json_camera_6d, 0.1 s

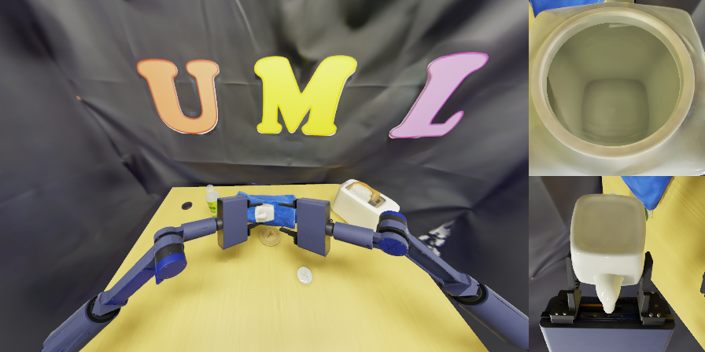R 64 142 507, -76 -3 65, 4 100 8, 82. L -20 138 540, 77 -4 64, 0 -100 -6, 63. Base. Camera 651, 0 -78 -63
{"right": {"position": [0.064, 0.142, 0.507], "rotation": [0.648, -0.086, 0.757, 0.037, 0.996, 0.082], "gripper": 0.082}, "left": {"position": [-0.020, 0.138, 0.540], "rotation": [-0.644, -0.048, 0.764, 0.003, -0.998, -0.061], "gripper": 0.063}, "base": [0.000, 0.000, 0.000]}

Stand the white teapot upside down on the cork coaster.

{"right": {"position": [0.064, 0.139, 0.507], "rotation": [0.650, -0.063, 0.758, 0.010, 0.997, 0.074], "gripper": 0.082}, "left": {"position": [-0.020, 0.138, 0.540], "rotation": [-0.643, -0.049, 0.764, 0.003, -0.998, -0.061], "gripper": 0.048}, "base": [0.000, 0.000, 0.000]}
